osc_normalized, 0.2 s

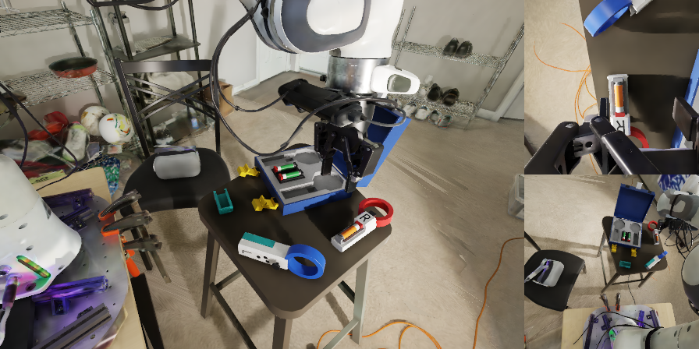R 549 -250 121, -6 -15 -99, 4 99 -16, 62. Camera 223 -494 441, 41 65 -64, 86 -52 3

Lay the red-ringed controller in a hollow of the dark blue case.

[0.110, -0.041, -0.135, 0.020, -0.018, 0.032, -0.41]
